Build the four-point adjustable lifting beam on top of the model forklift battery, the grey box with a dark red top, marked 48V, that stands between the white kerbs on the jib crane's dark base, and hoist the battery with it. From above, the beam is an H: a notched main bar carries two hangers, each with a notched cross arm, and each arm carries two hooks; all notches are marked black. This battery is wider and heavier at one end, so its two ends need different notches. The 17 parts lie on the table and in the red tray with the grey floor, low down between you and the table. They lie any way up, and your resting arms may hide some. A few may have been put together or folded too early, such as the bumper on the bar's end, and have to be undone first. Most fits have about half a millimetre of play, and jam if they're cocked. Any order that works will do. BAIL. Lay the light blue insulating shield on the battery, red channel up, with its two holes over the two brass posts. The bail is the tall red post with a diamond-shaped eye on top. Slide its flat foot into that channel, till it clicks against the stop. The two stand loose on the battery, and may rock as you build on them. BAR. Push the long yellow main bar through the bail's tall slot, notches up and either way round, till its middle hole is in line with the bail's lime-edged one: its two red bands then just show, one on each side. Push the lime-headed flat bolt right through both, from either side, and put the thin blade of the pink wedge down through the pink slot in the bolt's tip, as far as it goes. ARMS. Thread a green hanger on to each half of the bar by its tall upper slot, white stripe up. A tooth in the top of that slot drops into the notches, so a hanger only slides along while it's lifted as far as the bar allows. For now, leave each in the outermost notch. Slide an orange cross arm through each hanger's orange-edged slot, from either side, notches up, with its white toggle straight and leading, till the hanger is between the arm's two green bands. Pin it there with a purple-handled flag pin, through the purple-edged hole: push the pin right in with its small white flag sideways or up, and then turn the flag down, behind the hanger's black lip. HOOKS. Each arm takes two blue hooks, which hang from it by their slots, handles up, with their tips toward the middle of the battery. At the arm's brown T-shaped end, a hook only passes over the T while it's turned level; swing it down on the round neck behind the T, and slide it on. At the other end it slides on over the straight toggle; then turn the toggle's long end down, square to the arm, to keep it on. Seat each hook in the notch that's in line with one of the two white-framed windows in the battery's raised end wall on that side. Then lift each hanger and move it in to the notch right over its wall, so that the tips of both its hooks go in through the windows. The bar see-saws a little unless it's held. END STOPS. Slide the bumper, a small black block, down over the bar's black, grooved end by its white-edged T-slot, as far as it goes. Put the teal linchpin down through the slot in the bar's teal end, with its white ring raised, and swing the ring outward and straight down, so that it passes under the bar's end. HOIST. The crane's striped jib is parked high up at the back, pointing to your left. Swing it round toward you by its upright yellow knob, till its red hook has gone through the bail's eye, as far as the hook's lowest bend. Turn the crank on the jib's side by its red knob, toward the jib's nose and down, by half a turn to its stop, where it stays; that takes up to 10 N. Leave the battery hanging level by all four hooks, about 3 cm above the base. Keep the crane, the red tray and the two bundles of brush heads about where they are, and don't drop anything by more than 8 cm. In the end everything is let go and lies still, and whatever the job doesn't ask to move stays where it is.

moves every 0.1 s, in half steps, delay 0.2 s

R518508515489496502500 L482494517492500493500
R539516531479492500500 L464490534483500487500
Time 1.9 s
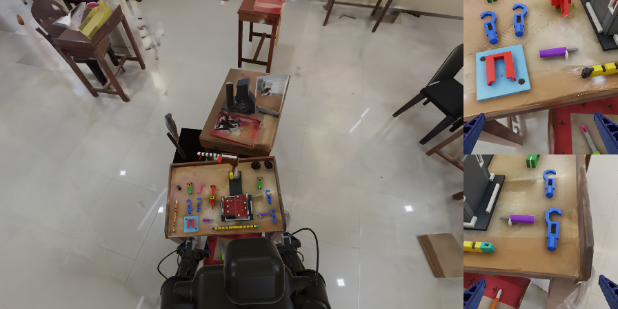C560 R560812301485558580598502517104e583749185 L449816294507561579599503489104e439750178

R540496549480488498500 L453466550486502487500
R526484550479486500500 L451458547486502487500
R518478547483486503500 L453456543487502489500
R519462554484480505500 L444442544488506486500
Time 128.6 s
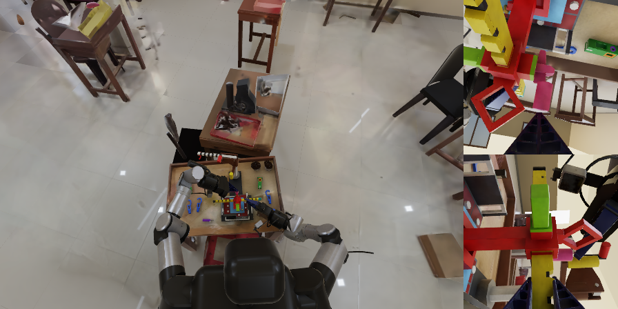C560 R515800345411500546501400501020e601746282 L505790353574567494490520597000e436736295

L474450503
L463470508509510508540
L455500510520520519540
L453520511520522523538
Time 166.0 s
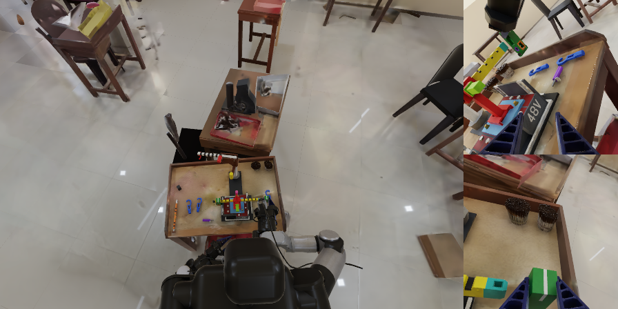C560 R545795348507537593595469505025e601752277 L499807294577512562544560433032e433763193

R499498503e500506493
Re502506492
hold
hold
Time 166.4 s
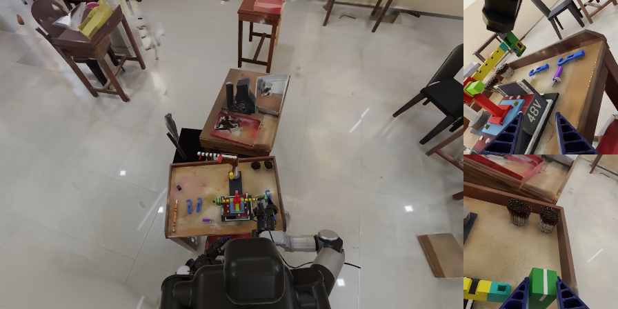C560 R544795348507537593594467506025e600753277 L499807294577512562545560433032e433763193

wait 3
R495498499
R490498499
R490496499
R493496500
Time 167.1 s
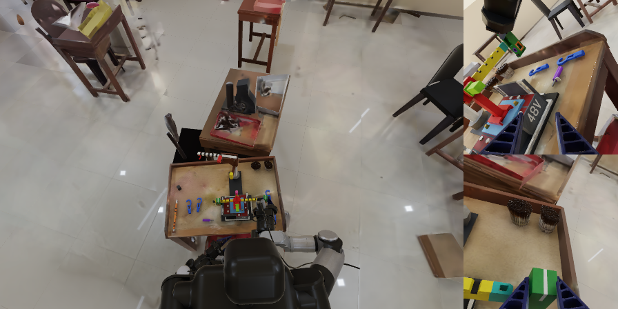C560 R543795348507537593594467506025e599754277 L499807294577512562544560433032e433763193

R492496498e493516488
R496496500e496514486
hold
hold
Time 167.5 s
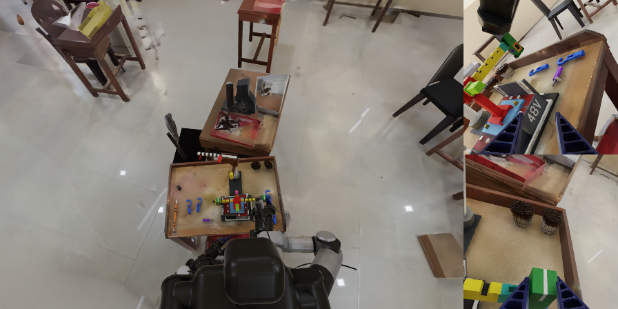C560 R542794348507537593594467506025e598755276 L499807294577512562544560433032e433763193

hold
hold
R495500499
R490500499
R488500500503500501490
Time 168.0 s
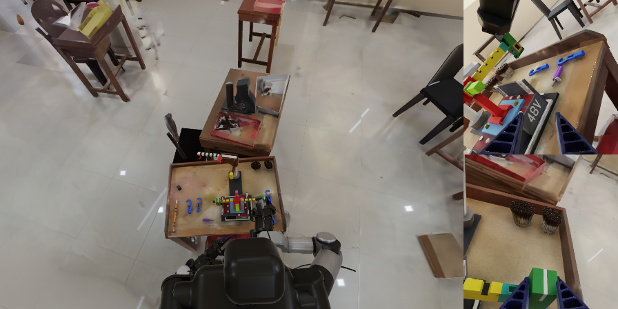C560 R541794348507537593594467506025e598756276 L499807294577512562544560433032e433763193

R491500501
R492502498e494514485
R490500499e491518484
R490502499
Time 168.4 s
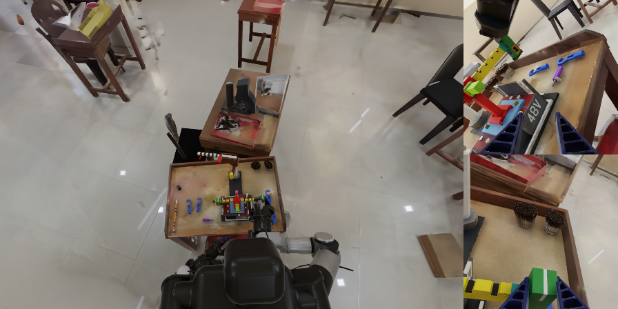C560 R539794348507536593594467506025e596757276 L499807294577512562544560433032e433763193

R493500500
R493500500
R491500501
R489500502e488516486
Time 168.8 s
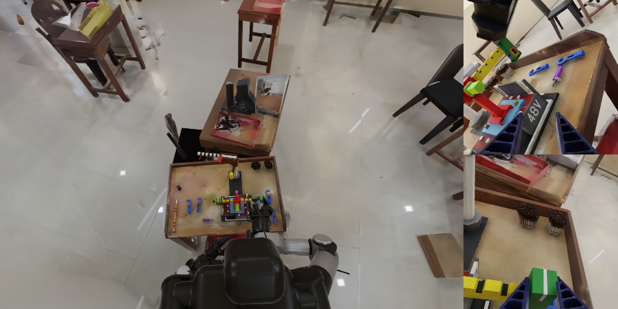C560 R537794347507536593594467506025e594760274 L499807294577512562544560433032e433763193

R491498501e492516482
R493502500
R491500501
R488500500
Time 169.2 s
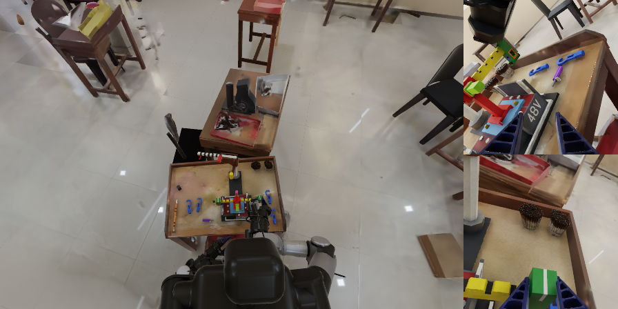C560 R535794348507536593594467506025e592762272 L499807294577512562544560433032e433763193

R491498501
R491500501e491514484
R490500499e489516481
R490502499
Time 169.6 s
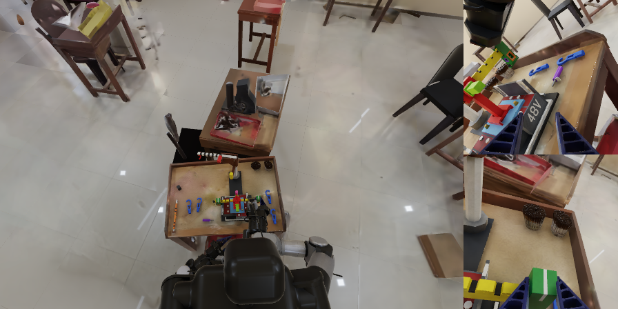C560 R533794348507536593594467506025e590763272 L499807294577512562544560433032e433763193

R493500500
R493500500
R491498501
R488498500e487514485
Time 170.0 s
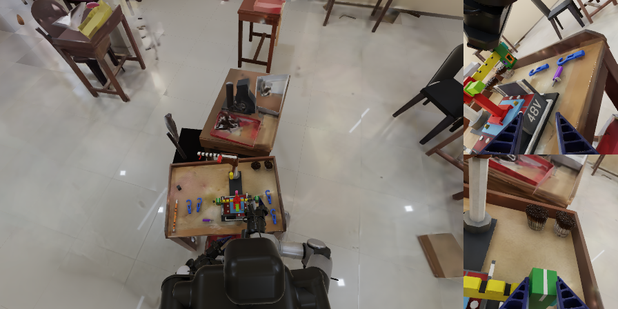C560 R532794347507536593594468506025e588766270 L499807294577512562544560433032e433763193

R491500501e489514481
hold
hold
hold
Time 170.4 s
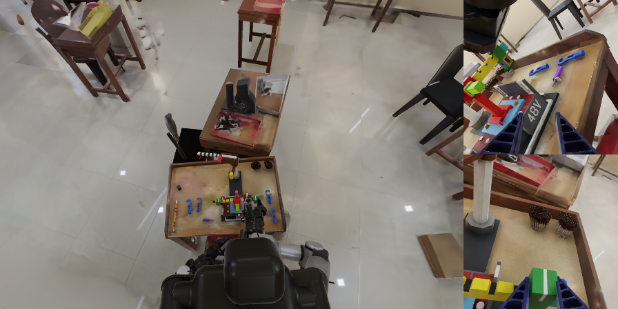C560 R530794347507536593594467506025e586767268 L499807294577512562544560433032e433763193

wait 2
R500504500
R503508501499498503490
R503512501
R503512501
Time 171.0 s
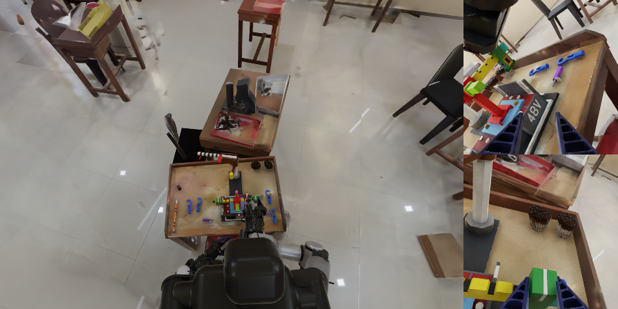C560 R530795347506536593594468506025e586767268 L499807294577512562544560433032e433763193

R500508500e496508489
R499504498e496506489
R501504497
hold
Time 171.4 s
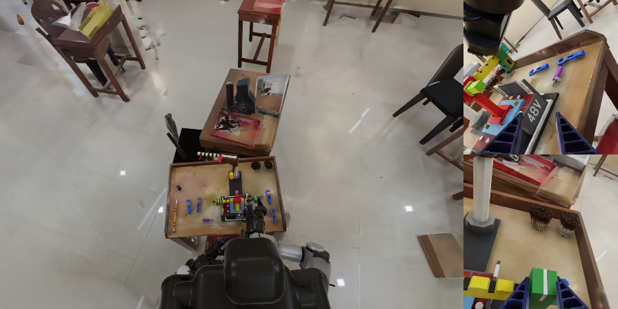C560 R530796348506536593595468506025e586768266 L499807294577512562544560433032e433763193

hold
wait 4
R499502498500500500514 L479500508509508508488
R499502498500500500512 L455500514520514519488
R496496486500500500510 L454500520526516524492
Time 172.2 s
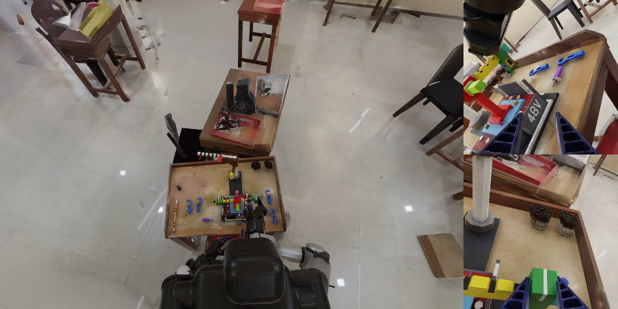C560 R530796348506536593595468506025e586768266 L499807294578512561543561433030e432763193

R496492472 L467498515525518523500
R494484457 L476496511526520522500
R497478451e495518459 L480496509526520522500
R495484468e493518460 L484496509526520522500
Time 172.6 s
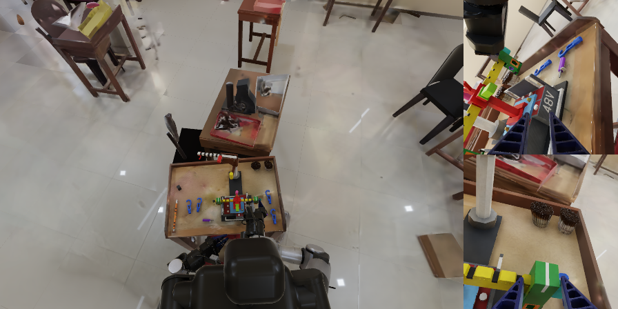C560 R530795344506536593595468507035e586769264 L491806297583515554524577441021e425764199

R501496490 L486496508526518522500
R505494504 L486496508526518522500
R504494502 L487498505528520521500
R504494502 L487498505527520519500
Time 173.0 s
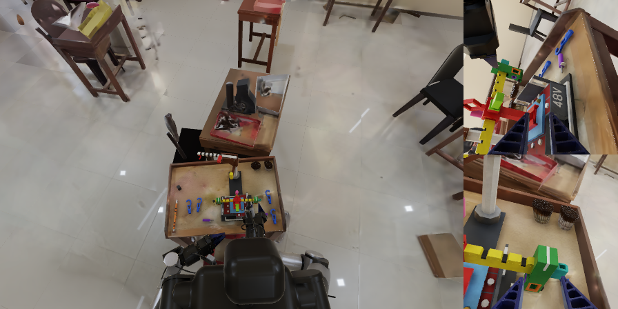C560 R529794338505537593595468507035e585771259 L488805299587519545504590456021e420764205

R503494505e493508481 L489500504525520520500
R502496503e491510477 L489498504528520521500
L490498503527520519500
L489500502527520519500
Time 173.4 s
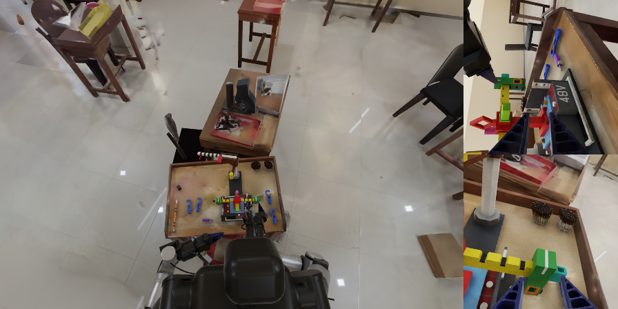C560 R529793339505536593595468507035e585772258 L486805299590524536485596476021e417764210

L488502503527520519500
L488502503527520519500
L488502503526522517500
Re494506482 L489502502526522517500
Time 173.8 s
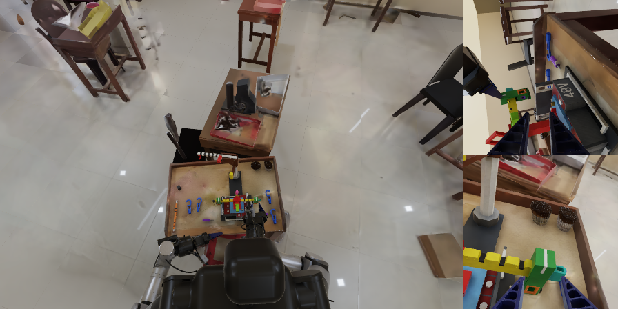C560 R529793339506536593595468506035e585772256 L484805300591530528469595499021e413764215

Re493506481 L488504503528522516500
L487504501528522516500
L485506502526522517500
L484506500526522517500
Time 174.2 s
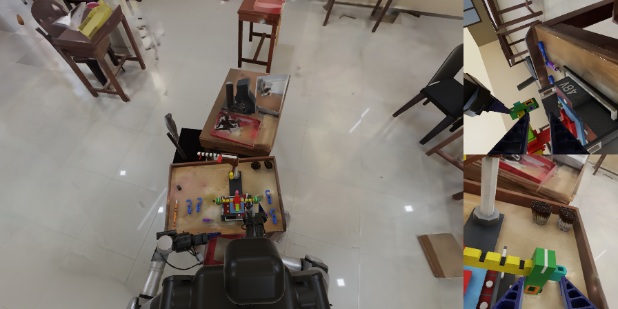C560 R529793339506536593595468506035e584773254 L482806300591536520460588524021e411763220

L484506500528522516500
L484506500528522516500
L482506501525522516500
L480506502525524516500
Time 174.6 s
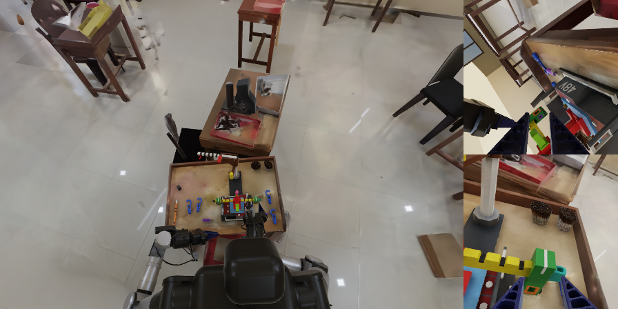C560 R529793339506536593595468506035e584773254 L479807300589544513456576548021e408762225

L480508502525524516500
Re496504489 L480508502525524516500
Re495504487 L479510500525526516500
L478510501525526516500
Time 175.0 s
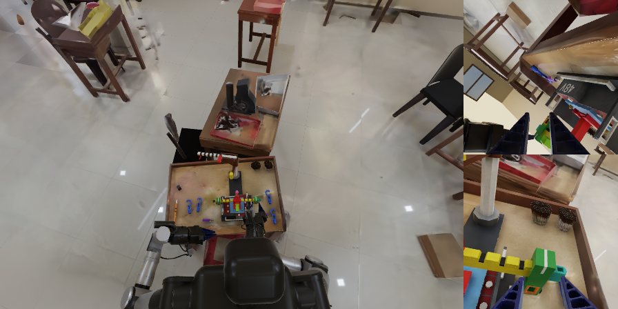C560 R529793339506536593595468507035e584773254 L475808300585552508458559569021e406761230

L478510501525526516500
L475510501524526514500
L475510501524526514500
L473510502524526514500
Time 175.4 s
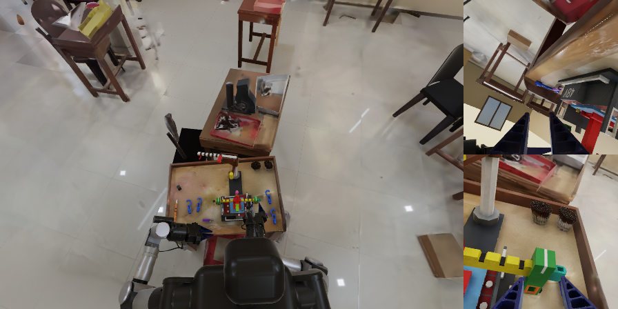C560 R529793339506536593595468506035e583774253 L470810300580560502467540586021e404759234

L473510502524526514500
L470510504522526515500
L470510504522528515500
L469510506522528515500
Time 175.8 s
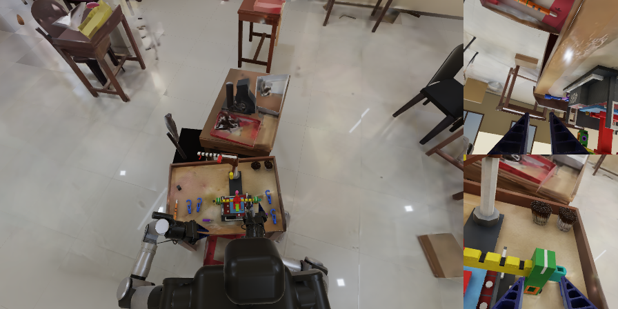C560 R529793339506536593595468506035e583774252 L464812301574568499482521596021e402756237

L468510505521528513500
L466510506520530514500
L466510506520528514500
L465508507520528514500
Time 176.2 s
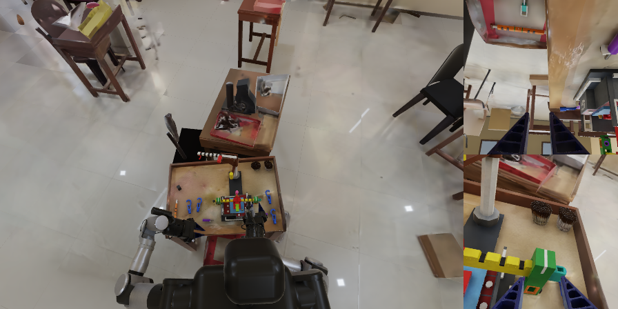C560 R529793339506536593595468506035e583774252 L458814302566575496502503600021e400754241

L464510505520530514500
L463508508520530514500
L461508509518530515500
L459508510518530515500
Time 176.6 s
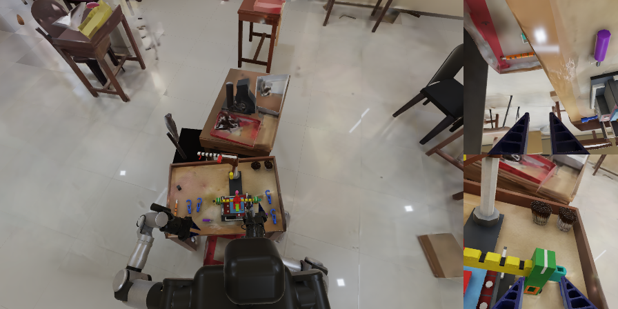C560 R529793339506536593595468506035e583774252 L451816304557582495524489596021e398751245

L461508509518530515500
L458508508516532516500
L459506510515532514500
L458506511515532514500
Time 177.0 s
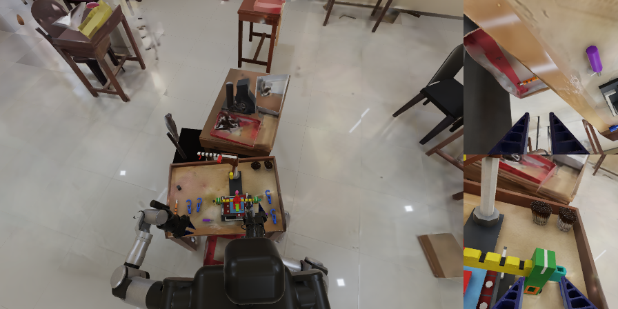C560 R529793339506536593595468506035e583774252 L442818306547588495547480586021e397748247

L455506510513532515500
L456504512513532515500
L456504512513532515500
L456506512512532516500
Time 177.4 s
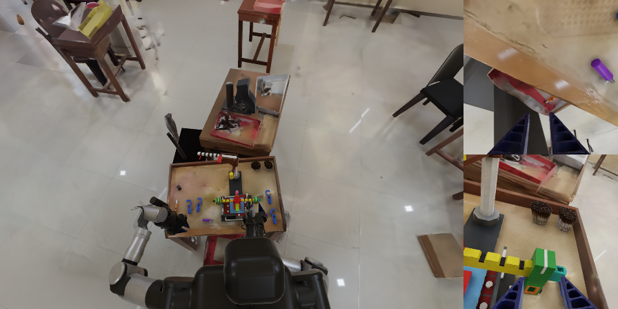C560 R529793339506536593595468506035e583774252 L433819308536593496568477569021e396745250

L456506512512532516500
L474502508506518510500
L478502506505516509500
L473502509506520510500
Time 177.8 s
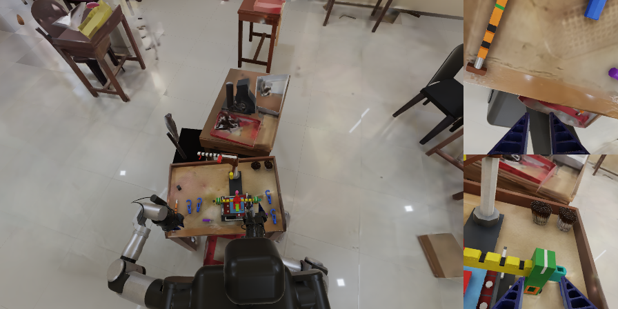C560 R529793339506536593595468506035e583774252 L425820310525597497584480550021e395742252

L473502509506520510500
L485502506503512505500
L488502503501508506500
L484502505501510506500
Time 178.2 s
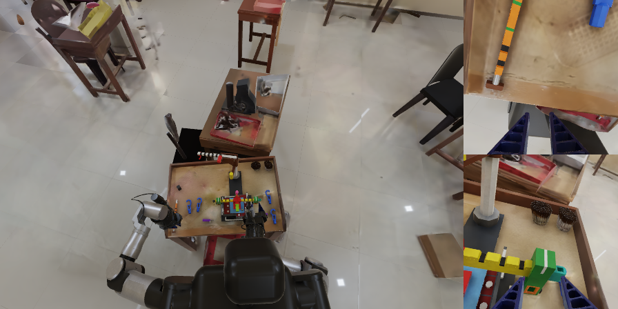C560 R529793339506536593595468506035e583774252 L420820312518598498591484538021e394741253

L487502505503510505500
L489502504503508505500
L489502502503510505500
L490502503502510503500
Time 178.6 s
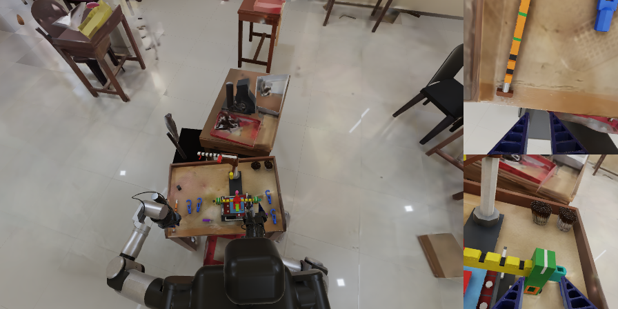C560 R529793339506536593595468506035e583774252 L417820313514599499594487532021e394740254

L490500506500508504500
L493500504
hold
hold
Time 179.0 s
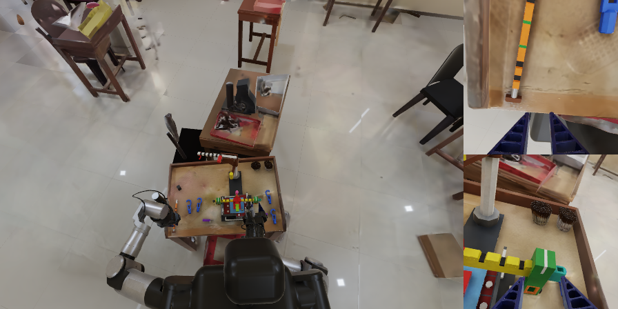C560 R529793339506536593595468506035e583774252 L415820314511599499596489526021e394740255

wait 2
L489506504503512505500
R502500499 L477508509504522511500
L476506511504520511500
L486502508503510505500
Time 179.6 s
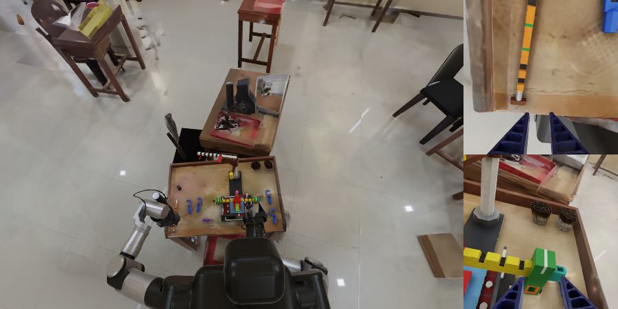C560 R529793339506536593595468506035e583774252 L414821314508600500598492520021e394740255

L491504508502508503500
L494508510501508506500
L497508511501508506500
L498508508502508503500
